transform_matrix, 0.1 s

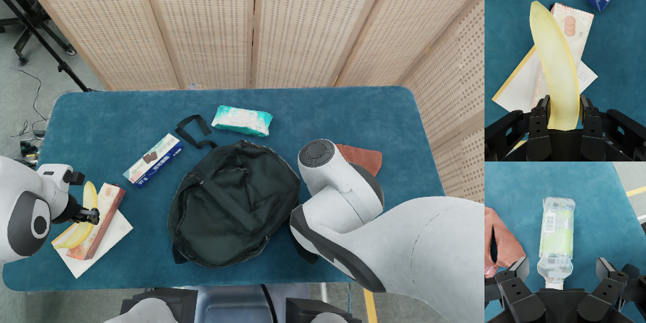R 343 -258 105, -12 -40 -91, -97 26 2, 81. L 263 437 138, -6 0 -100, 2 -100 0, 34. Camera 172 -3 856, 38 3 -93, 7 -100 -1
right matrix: -0.230 -0.965 -0.123 0.343 -0.877 0.261 -0.403 -0.258 0.421 0.015 -0.907 0.105; gripper: 0.081
left matrix: 0.998 0.023 -0.065 0.263 0.023 -1.000 -0.001 0.437 -0.065 0.000 -0.998 0.138; gripper: 0.034

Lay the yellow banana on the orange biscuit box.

right matrix: -0.270 -0.955 -0.122 0.350 -0.869 0.296 -0.396 -0.265 0.415 -0.001 -0.910 0.097
left matrix: 0.998 0.022 -0.065 0.263 0.022 -1.000 -0.001 0.437 -0.065 0.000 -0.998 0.138
